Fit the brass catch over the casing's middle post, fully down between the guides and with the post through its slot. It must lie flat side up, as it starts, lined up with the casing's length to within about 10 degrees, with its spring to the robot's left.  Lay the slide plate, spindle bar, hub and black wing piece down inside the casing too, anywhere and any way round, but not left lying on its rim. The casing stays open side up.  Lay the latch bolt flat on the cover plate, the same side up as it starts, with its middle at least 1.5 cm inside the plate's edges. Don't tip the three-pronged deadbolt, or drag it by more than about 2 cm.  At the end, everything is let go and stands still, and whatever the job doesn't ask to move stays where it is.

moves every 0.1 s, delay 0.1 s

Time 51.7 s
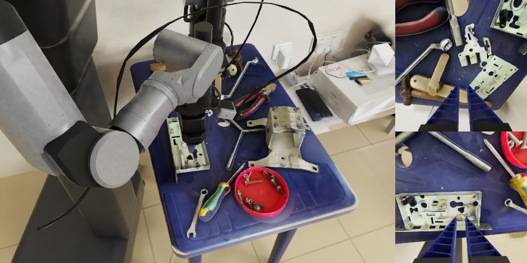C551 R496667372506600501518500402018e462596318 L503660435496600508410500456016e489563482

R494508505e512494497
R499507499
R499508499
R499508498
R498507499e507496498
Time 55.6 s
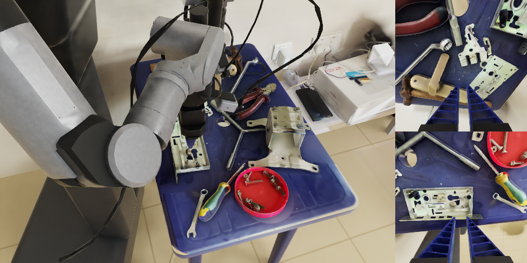C551 R496658368506600500518499402024e471589311 L503660435496600508410500456016e489563482

done
